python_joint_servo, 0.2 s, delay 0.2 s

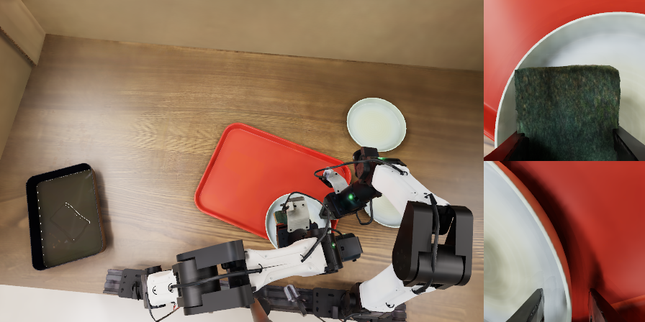R joints 0 109 57 -57 -22 -29, 230 -184 25, -29 38 -88, 35 -81 -47, 27. L joints -73 118 82 -58 -30 -90, 183 -72 63, 45 21 -87, 28 -96 -8, 45. Camera 74 51 924, 31 2 -95, 9 -100 1
right.servo_j([-0.004, 1.896, 0.995, -0.994, -0.386, -0.500])
right.gripper.move(0.027)
left.servo_j([-1.282, 2.067, 1.429, -1.017, -0.517, -1.563])
left.gripper.move(0.045)

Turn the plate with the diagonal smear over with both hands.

right.servo_j([-0.004, 1.900, 0.999, -0.996, -0.386, -0.500])
right.gripper.move(0.000)
left.gripper.move(0.034)
